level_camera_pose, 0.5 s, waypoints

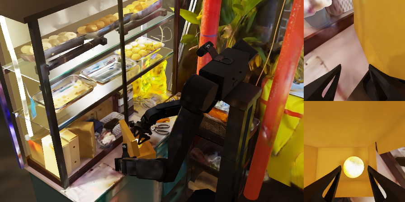R -83 1333 1558, -48 86 -19, -37 0 93, 67. L -141 1368 1404, -10 64 76, 99 -1 13, 69. Camera 1355, 0 56 83, 100 0 0
R479833640452586481463500593067 L465842601490564576599499513069

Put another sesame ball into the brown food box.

R499797658426567494487495599068 L465842601490564576599499513070
